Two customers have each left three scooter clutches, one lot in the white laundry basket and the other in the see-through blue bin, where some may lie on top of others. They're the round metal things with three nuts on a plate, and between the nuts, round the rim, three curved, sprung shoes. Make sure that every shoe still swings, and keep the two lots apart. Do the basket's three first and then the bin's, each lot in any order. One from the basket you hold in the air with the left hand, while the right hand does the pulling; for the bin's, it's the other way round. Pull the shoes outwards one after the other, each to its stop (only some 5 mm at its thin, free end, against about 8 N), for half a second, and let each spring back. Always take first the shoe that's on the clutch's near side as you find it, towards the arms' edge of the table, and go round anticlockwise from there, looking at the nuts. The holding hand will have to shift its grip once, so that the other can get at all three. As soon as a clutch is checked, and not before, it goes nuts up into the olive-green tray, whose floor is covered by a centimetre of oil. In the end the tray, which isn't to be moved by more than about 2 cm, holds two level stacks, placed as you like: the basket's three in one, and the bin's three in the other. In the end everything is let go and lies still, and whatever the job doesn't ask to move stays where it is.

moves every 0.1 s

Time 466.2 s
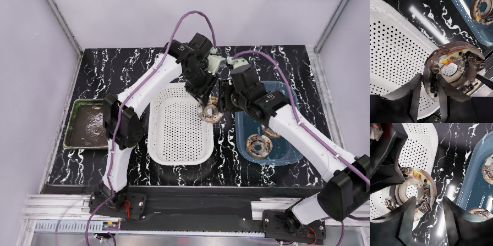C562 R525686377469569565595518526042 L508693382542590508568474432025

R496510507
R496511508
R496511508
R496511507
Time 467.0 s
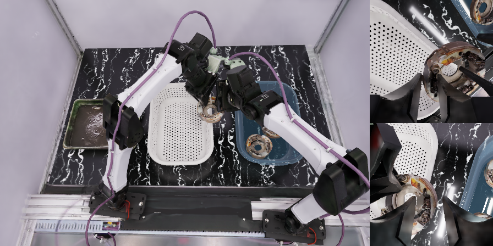C562 R523690380469569566595518526042 L508693382542590508568474432025

R497510504
R498508503
R499505501
R499504500
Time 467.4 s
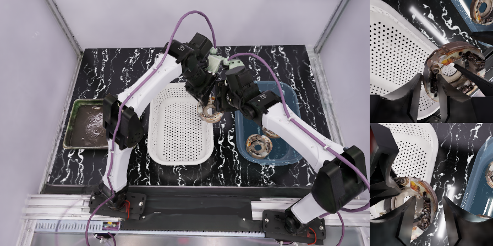C562 R523691381469569566595518526042 L508693382542590508568474432025

R500504500
R500504500
R500504500
R499502500
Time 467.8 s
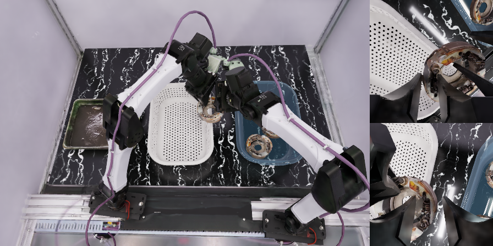C562 R523692381469569565595518526042 L508693382542590508568474432025

hold
hold
hold
R500501499500500500460
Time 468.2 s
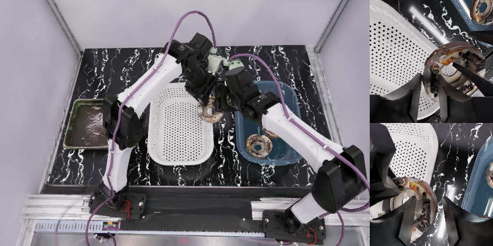C562 R523692381469569566595518526035 L508693382542590508568474432025

R500500498500500501460
R500500498500500501473
R500498499500500501478
R500498500500495500478 L500501498
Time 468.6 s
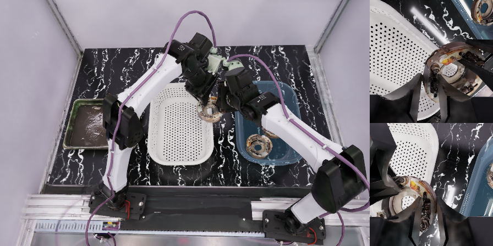C562 R522692381468569566595518526022 L508693383542590509568475431025

R501498502499490500478 L500501498
R501498504499485500490
R502498507499481500490
R501498505500484499490
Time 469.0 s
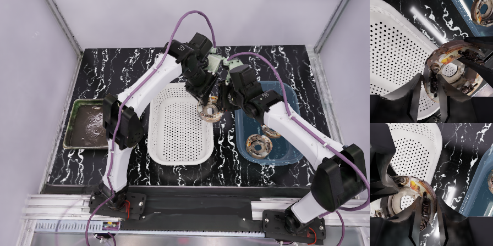C562 R522693382461569562591520536022 L508693383542590509569475433025

R500497504500486499490
R500497502500488498490 L500501498
R501497502500490498490 L500501498
R501497501500492498490 L500501498
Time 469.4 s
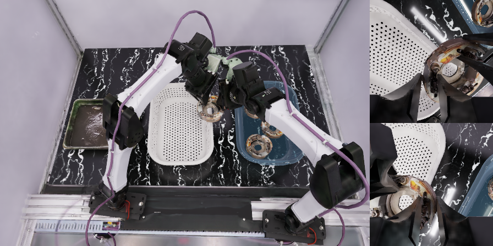C562 R522693383457568559589520542022 L508693383542590509570475433025

R501496500500494498490 L500500497
R501496500500495498490 L500500497
R501496500500495498490 L500500497
R501496500500495498490 L500500498
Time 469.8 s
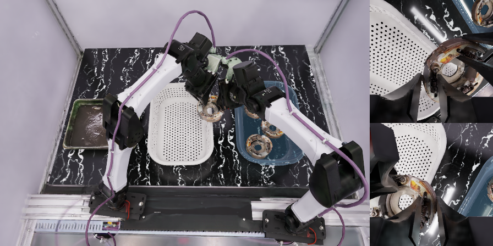C562 R522693384456569558588519544022 L508693383542590509570475433025

R501496500500496499490 L500501498
R501496500 L500501498
R501497500 L499501498
R500497499 L499501498
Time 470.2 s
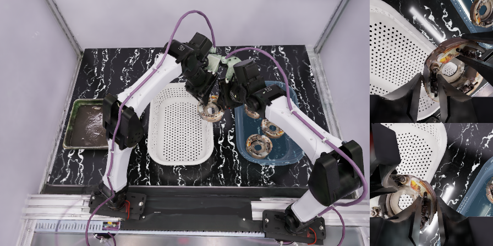C562 R523693384456570556587519546022 L508693383542590509570474433025

R500497500 L498501499
R500497500 L498501499
R500497500 L498501499
R500497500 L498501499
R500498500 L498501499
R500498500 L498501499
R500498500 L498501499
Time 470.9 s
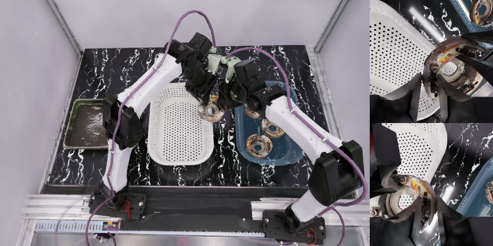C562 R523693384455570556587519546022 L509693383543590509569474433025

R500498500 L499501499
R500498500 L499501499
R500498500 L498501499
R500498500 L498501499
R500498497501507501490 L498501500
R499498495501514501490 L498501499
R499498493501520501520
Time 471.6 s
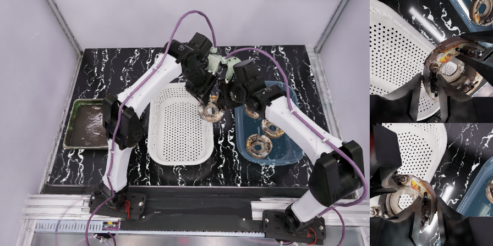C562 R523693383457570557588518545023 L508693382543590508567474431025

R499498491501525502520
R503494493501523502518 L499501501500496501490
R507493493501518502500 L502500503499493500490
R512490489501511500500 L503499506500492499490
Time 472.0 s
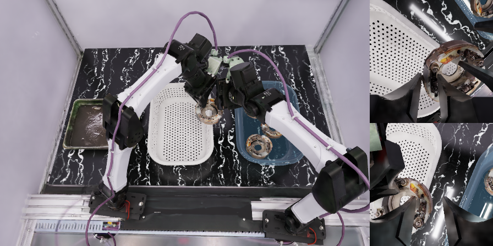C562 R523688382464568564592518534041 L507693381542591505565475428025

R515485484502505499500 L501499506501491499490
R514486478506498496500 L491499506501487499490
R512490474509492493500 L481499506501483499490
R509499471510489491500 L467495506502481499490
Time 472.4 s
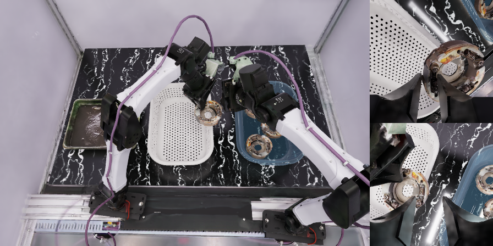C562 R527681376462563568591512539041 L504697380540592505570474434025

R506502473509488491500 L457487509504480498490
R502503478509489492500 L460484511506482497490
R498501481509489494500 L460486511506484497490
R496501481508489495500 L461491509504485498490
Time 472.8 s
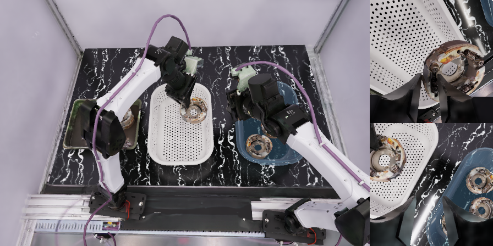C562 R531679369459561568586500551041 L490694381539591514579474445025

R496501481508490495500 L458496508503486498490
R494502486506493497500 L468498507502489499490
R494503486506493497500 L467497507503490499490
R495504486506493497500 L467496507504491498490
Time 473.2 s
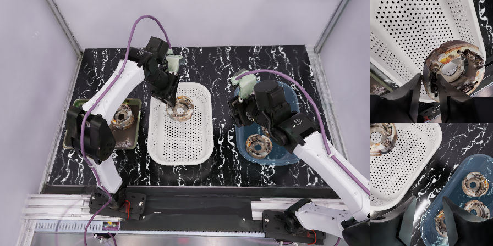C562 R531676364455557569580492559041 L478693382537591518585474454025

R496505484506492496500 L460497505503490499490
R495504486505493497500 L466497505503492499490
R494503488505493498500 L466499506503492499490
R494506489505493497500 L466504504502493499490
